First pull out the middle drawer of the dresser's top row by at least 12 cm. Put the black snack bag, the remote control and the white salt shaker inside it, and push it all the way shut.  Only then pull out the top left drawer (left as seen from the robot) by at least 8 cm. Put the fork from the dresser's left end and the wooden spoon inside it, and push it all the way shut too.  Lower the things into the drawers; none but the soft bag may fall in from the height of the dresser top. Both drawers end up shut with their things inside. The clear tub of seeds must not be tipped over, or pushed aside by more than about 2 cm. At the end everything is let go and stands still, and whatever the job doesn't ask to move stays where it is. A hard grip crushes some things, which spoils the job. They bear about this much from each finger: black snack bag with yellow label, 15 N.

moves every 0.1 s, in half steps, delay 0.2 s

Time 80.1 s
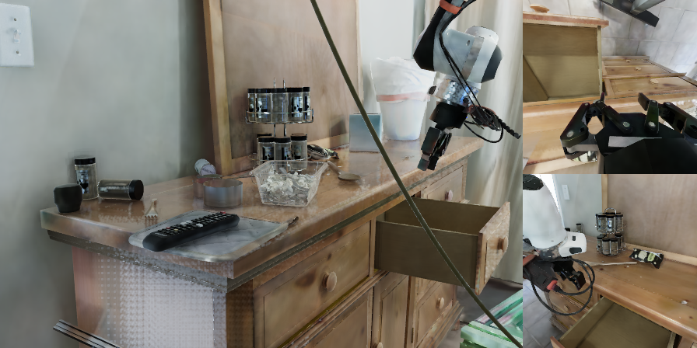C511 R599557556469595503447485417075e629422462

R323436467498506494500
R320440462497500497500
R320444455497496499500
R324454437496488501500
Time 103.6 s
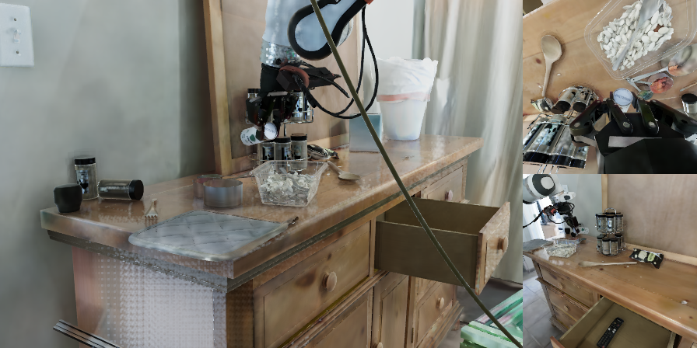C511 R508534541486595529424508436041e607426463

R709508542499490503490
R703508542500490504490
R698506542500490506490
R694506543502490506490
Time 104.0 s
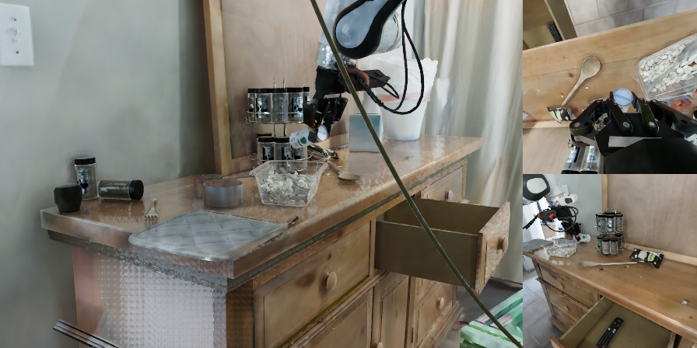C511 R539536549485596525429507430041e620421457

R690506543501490504490
R685506542500490504490
R684506543500490504490
R681506546500490506490
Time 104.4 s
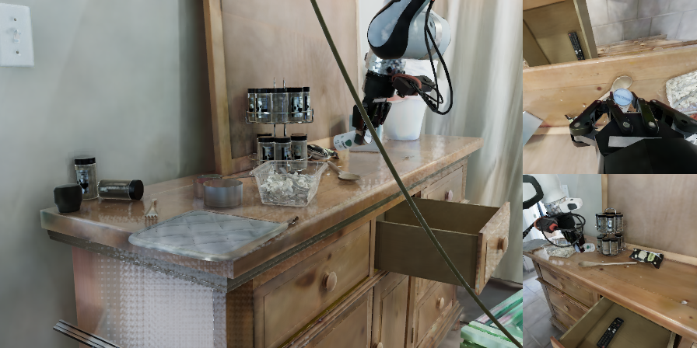C511 R568539559482596523432505427041e627420455

R680508545500490504490
R678508545498490505490
R674512547495490504490
R672514552495488504490
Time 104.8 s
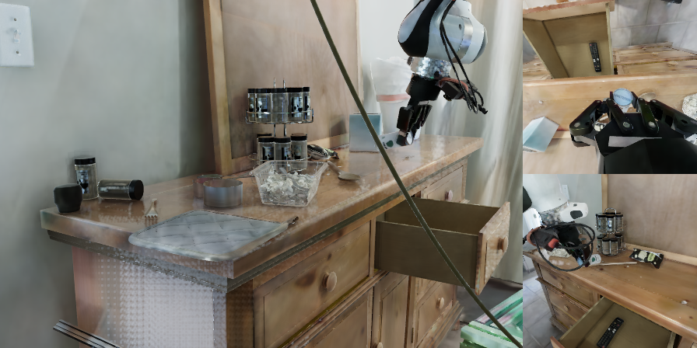C511 R596541568479595523436504424041e632420456

R667522560494488502490
R661532567494490502490
R639560571494490502490
R619586575494492502490
